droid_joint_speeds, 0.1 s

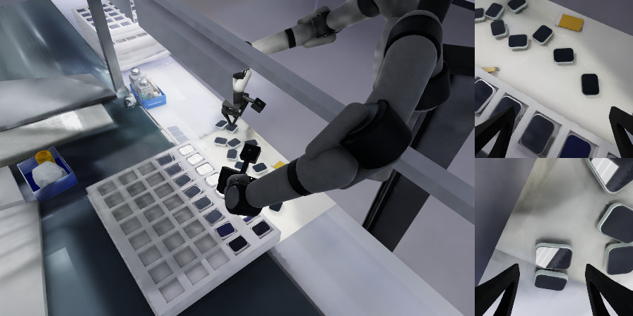R joints -40 33 -47 -76 -59 -53 -63, 466 -149 45, 2 0 -100, 13 99 0, 62. L joints -65 70 -96 -86 31 -33 -52, 311 226 136, -9 -71 -70, -99 13 -1, 89. Camera 170 806 846, 20 -67 -71, -96 -29 0

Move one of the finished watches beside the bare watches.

[0.04, -0.14, 0.11, 0.24, -0.07, 0.01, 0.01, 0.31, 0.00, 0.00, 0.00, 0.00, 0.00, 0.00, 0.00, 0.01]
